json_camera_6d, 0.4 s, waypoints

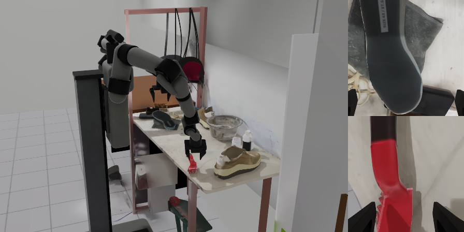R 102 205 1717, 0 80 60, 100 -2 3, 51. L -82 -101 2217, -1 94 34, -96 8 -25, 88. Camera 837, 0 -94 -34
{"right": {"position": [0.102, 0.205, 1.717], "rotation": [-0.035, -0.598, 0.801, 0.999, -0.022, 0.028], "gripper": 0.051}, "left": {"position": [-0.082, -0.101, 2.217], "rotation": [0.263, 0.332, -0.906, -0.965, 0.084, -0.250], "gripper": 0.088}}

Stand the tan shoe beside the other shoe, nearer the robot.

{"right": {"position": [0.109, 0.118, 1.719], "rotation": [-0.032, -0.598, 0.801, 0.999, -0.014, 0.030], "gripper": 0.041}, "left": {"position": [-0.082, -0.101, 2.217], "rotation": [0.264, 0.332, -0.906, -0.965, 0.083, -0.250], "gripper": 0.090}}
